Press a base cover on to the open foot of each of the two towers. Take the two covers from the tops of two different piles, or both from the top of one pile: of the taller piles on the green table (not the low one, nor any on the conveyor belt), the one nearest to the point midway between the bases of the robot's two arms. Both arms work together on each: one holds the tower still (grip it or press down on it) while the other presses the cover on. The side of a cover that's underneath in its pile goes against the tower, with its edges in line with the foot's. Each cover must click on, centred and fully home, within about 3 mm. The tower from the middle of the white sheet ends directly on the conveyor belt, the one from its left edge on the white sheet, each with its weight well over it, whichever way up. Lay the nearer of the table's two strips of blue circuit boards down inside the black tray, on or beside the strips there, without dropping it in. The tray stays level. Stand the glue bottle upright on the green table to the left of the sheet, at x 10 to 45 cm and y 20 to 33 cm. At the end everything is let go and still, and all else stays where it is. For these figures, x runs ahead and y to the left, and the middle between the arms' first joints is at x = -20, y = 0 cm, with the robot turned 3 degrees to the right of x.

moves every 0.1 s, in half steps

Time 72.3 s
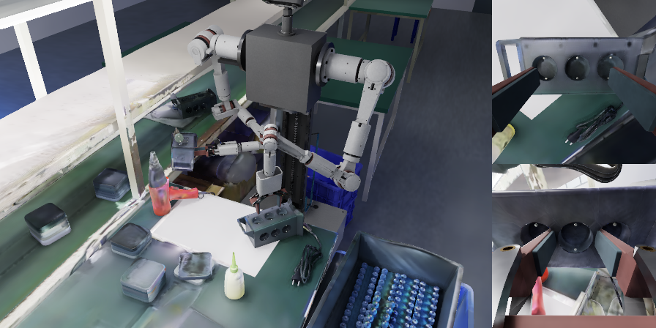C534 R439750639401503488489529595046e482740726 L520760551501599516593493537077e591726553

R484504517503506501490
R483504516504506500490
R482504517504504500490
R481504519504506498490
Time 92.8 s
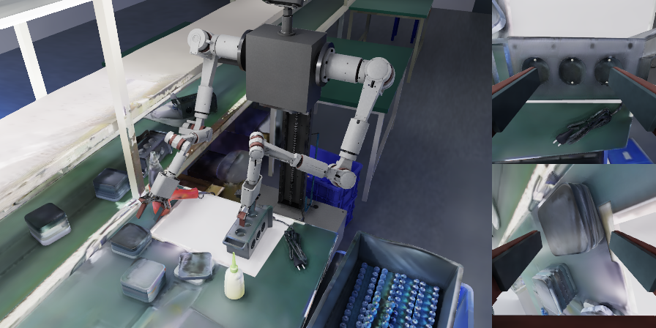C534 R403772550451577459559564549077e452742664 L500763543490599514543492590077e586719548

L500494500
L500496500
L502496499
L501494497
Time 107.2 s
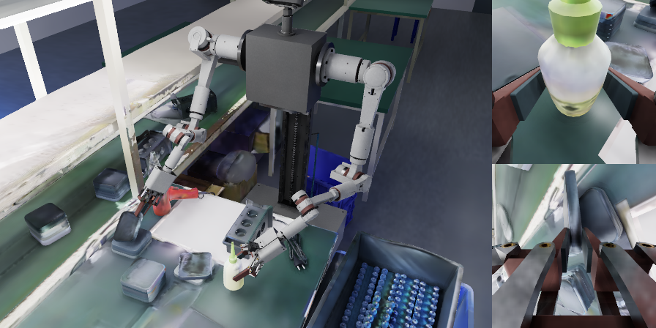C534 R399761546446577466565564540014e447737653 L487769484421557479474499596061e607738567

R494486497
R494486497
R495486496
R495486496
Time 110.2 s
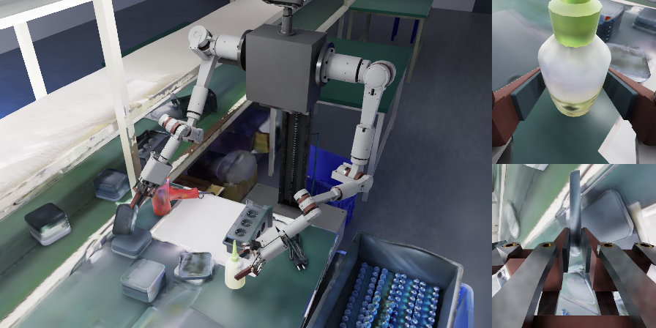C534 R397749545445576464562565543012e444734648 L489767484420557479474499596060e609738568

R517486507501492506490 L527504504
R517486507500492504490 L527502504500498500490
R515484508500492504490 L529502503
R515484508503492505490 L529504503500498500490
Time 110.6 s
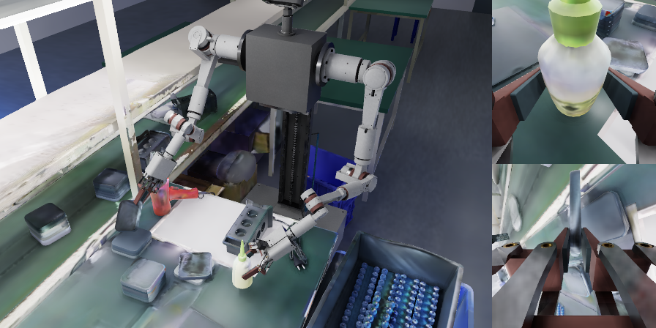C534 R401746546445574461557567547012e444735650 L495768485421557478473499596060e614739570

R514486504502494504490 L523502501
R515490503500494504490 L522502504
R516490505500492504490 L527502504500498500490
R517490507500492504490 L529502503
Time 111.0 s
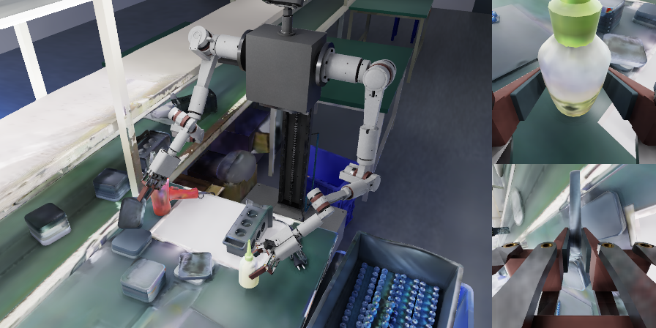C534 R404743547445572458552569550012e444736651 L501768486421557477472499596060e618740572

R517488507501492506490 L527502504
R517488507503492505490 L528502501500498500490
R516488505502492504490 L529502503
R516488505500492504490 L528504506
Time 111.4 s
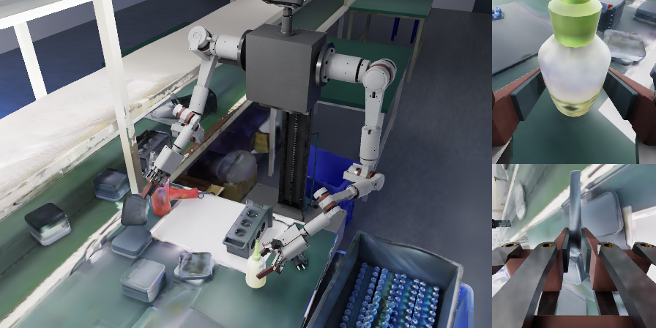C534 R408740548444571456546570554012e444737652 L506769486421557476471499596060e622741574

R514492504500494504490 L523504501500498500490
R514492504502492504490 L523502501
R518492504502492504490 L527502504
R518492504500492504490 L529502503499498498490
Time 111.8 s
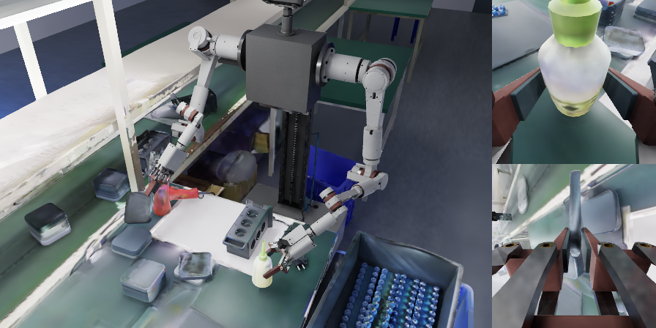C534 R411739549445570454542571557012e444737653 L511769487421556476470499595060e626742576

R518492504500490504490 L529502503
R516492505500492504490 L527502504500498500490
R516492505502492504490 L529504503
R518492504502492504490 L527502504
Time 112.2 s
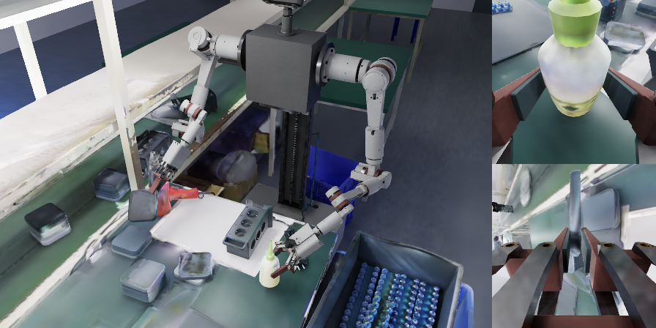C534 R415737550446568450535572560012e444738655 L518769488422557474468499595060e631742578

R513494502500494504490 L524502503500498500490
R515494503500492504490 L524504503
R521494505502490504490 L527504504
R521494505502490504490e509506509 L527504504500498500490
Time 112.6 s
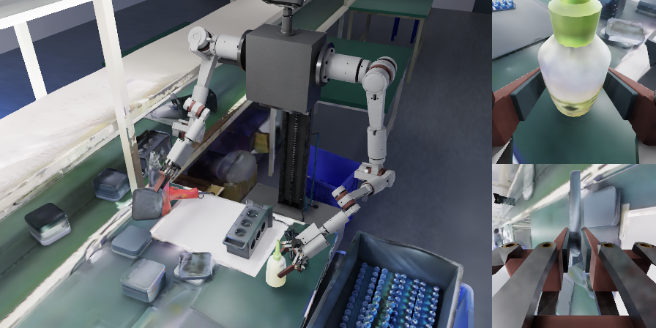C534 R419735551447567447528572563012e444739657 L523770488422557473467499594060e635742581

R520494503500490504490e510506510 L526506502
R522494504500490504490 L527506504
R521494505502490504490 L529504503500498500490
R515496503502492504490 L523504501
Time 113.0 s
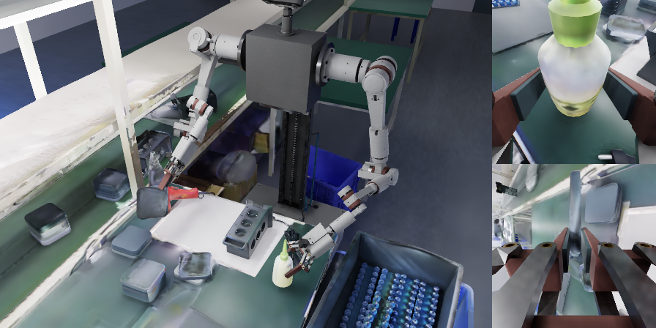C534 R423734552449565444522573565012e445740658 L528771489422557472466499594060e638742583

R517494502500490504490 L512512501
R525494505500488504490 L504518500
R526496507501488506490 L503520501
R527494504501486506490 L501522502
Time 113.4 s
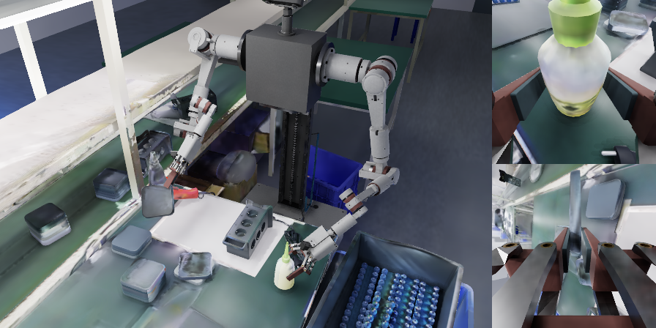C534 R429733553452564440512573567012e444740661 L530774489422557472466499594060e640742584

R527494504503486505490 L500522500
R515498503502494504490 L500512500
R515498503499494503490 L501506502
R524496503500488504490 L500508500
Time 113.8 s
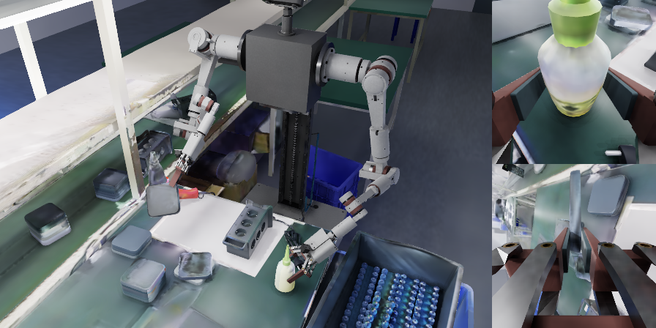C534 R433732553455563437505573569012e443741662 L531777489423557472466499594060e640742585

R525496505501486506490 L500508500
R527496504501486506490 L500508500
R527496504502486504490e508506511 L500508500
R515498503501492502490e511504508 L500504500
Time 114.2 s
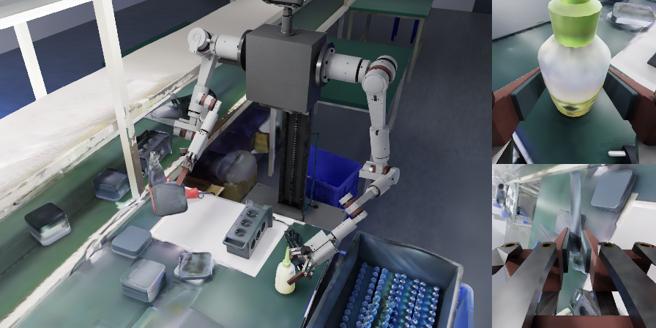C534 R438731554459562433495572570012e443742664 L531779489423557472466500594060e640742585

R515500503499494503490 L500502500500500500514
R524498503500488504490
R528498506503486505490
R525498505501488506490 L500500500500500500492
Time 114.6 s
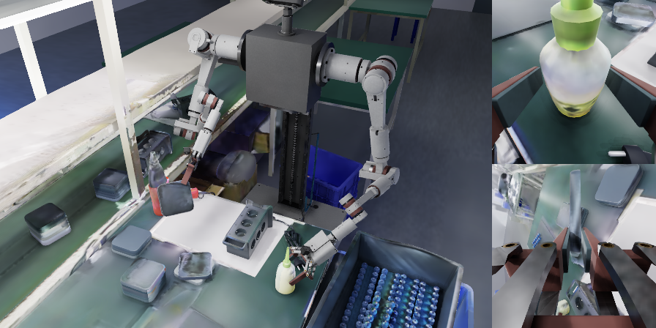C534 R443730555463561430487571569012e443742666 L531779489423557472466499594071e640742585

R527496504500488504490 L502500499500500500490
R527498504500486504490 L500500500500500500509
R525498505500486504490 L500500500500500500515
R526500507501486506490e507504512 L500500500500500500511
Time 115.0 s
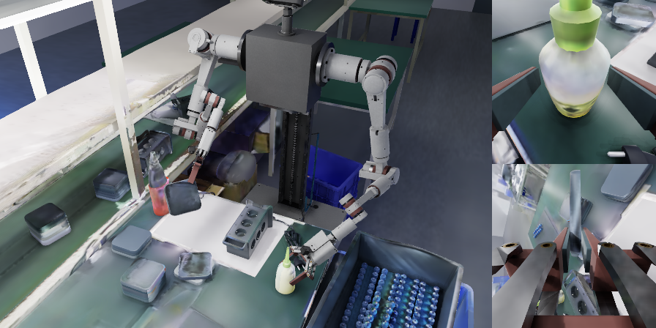C534 R449730556468560426477570567012e442743667 L531779489423557472466499594077e640743585

R527498504501486506490e508504511
R525500505502488504490
R525500505500488504490 L511494503
R523500506500488504490 L519486506
